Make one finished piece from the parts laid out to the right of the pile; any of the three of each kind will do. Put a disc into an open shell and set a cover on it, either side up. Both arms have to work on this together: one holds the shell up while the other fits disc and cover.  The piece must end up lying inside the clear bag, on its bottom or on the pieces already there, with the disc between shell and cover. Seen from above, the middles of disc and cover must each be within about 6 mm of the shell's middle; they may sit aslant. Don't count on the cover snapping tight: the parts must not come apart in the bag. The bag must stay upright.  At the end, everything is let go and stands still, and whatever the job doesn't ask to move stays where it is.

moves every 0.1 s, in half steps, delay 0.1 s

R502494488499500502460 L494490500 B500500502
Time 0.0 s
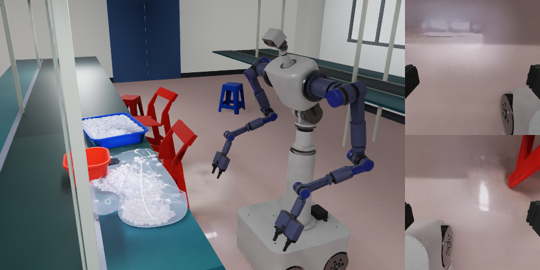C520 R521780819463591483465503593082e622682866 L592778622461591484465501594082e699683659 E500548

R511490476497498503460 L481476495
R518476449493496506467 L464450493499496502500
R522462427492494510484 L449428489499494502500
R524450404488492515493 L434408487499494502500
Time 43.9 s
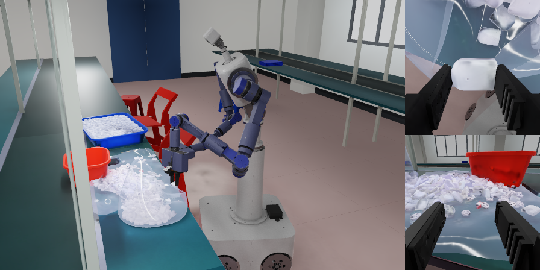C520 R443698717419500442442500581035e553676828 L465692621497598482435512575030e539660609 E500548

hold
hold
hold
L500510494500504500500
L499520488500510500500
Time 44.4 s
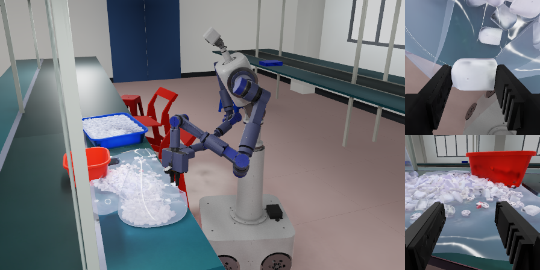C520 R443698717419500442442500581035e553676828 L464692621497598482436512575030e540659608 E500548

L499540482500510500500
L499558480500508500500
L503560484
L505558488
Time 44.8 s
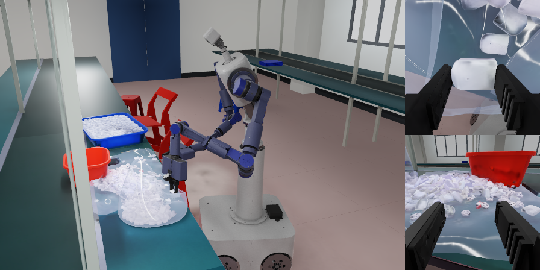C520 R443698717419500442442500581035e553676828 L464701617495598482441512580030e545659607 E500548

L506544494
L508530496
L506520498
L506516500
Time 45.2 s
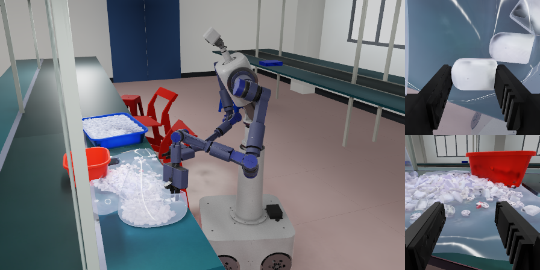C520 R443698717419500442442500581035e553676828 L465709616496598482441512580030e549660607 E500548

L504510500
hold
hold
hold
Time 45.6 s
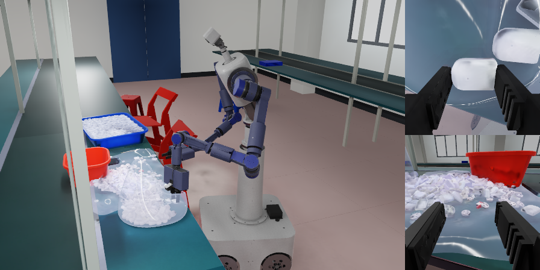C520 R443698717419500442442500581035e553676828 L465711616496598482441512580030e550660607 E500548

L500500500500500500514
L500500500500500500505
hold
hold
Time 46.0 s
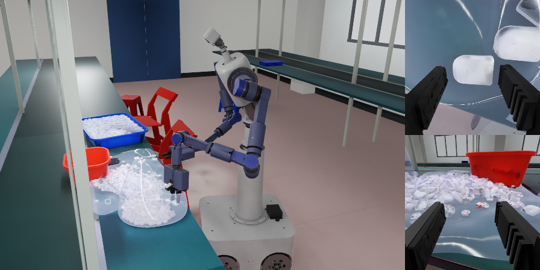C520 R443698717419500442442500581035e553676828 L465711616496598482441512580037e550660607 E500548

hold
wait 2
L496490500
L494480502
L494464504
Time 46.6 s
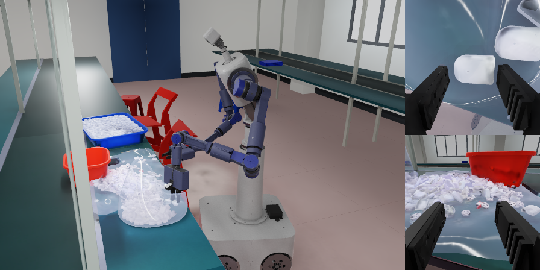C520 R443698717419500442442500581035e553676828 L465710615496598482441513579036e549660607 E500548

L494452506
L499438514
L505428516
L509436517
